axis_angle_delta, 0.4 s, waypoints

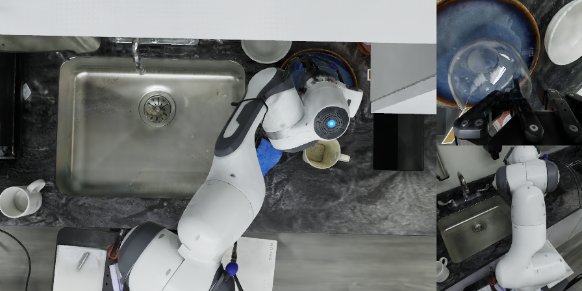R 689 -366 261, 48 -2 -88, 71 59 38, 31. Camera 415 -148 1509, 4 0 -100, 11 -99 0

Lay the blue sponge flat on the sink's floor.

position: -5.7 2.8 7.5; rotation: -0.03 0.90 0.43 7.3; gripper: 6.4
